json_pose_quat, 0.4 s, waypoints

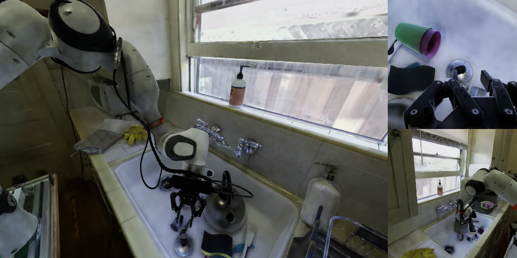R 424 -207 -55, -45 -30 -84, -61 79 5, 46. Camera 236 -464 501, 58 67 -46, 76 -65 2
{"arm": {"position": [0.424, -0.207, -0.055], "rotation": [0.276, 0.316, -0.905, 0.071], "gripper": 0.046}}

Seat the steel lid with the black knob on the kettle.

{"arm": {"position": [0.409, -0.224, -0.122], "rotation": [0.260, 0.342, -0.899, 0.087]}}
